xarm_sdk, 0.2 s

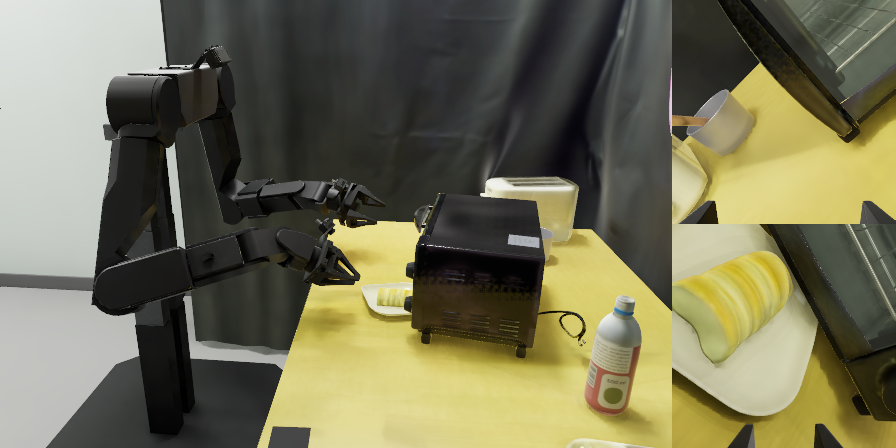R 429 -217 82, 87 14 -47, 46 -57 68, 22. L 470 88 127, 93 -34 -14, -34 -70 -63, 53. Camera 504 -1269 589, -10 93 -34, 99 10 0
right.set_servo_cartesian([429.1, -216.7, 82.4, 124.7, -34.4, 78.0])
right.set_gripper_position(188)
left.set_servo_cartesian([469.9, 87.5, 126.8, -102.2, -50.0, -100.6])
left.set_gripper_position(452)

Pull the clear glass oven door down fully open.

right.set_servo_cartesian([428.1, -208.9, 78.7, 122.3, -22.1, 87.3])
right.set_gripper_position(193)
left.set_servo_cartesian([480.6, 51.8, 146.9, -98.2, -38.3, -112.4])
left.set_gripper_position(461)
